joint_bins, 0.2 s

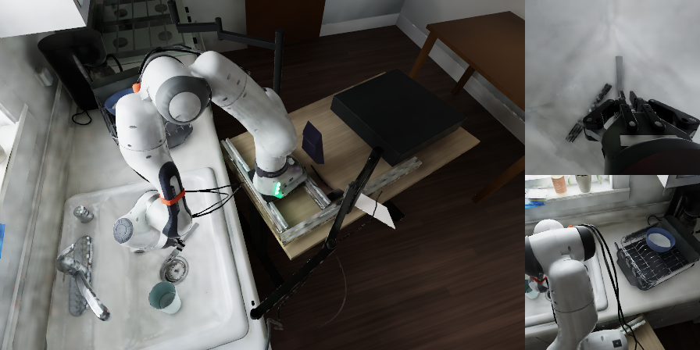R joints -13 37 16 -130 -31 144 1, 420 21 -126, -29 -14 -95, -49 87 2, 19. Camera 336 534 922, -28 -49 -82, -87 49 0

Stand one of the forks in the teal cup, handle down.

128 128 128 128 128 129 128 57
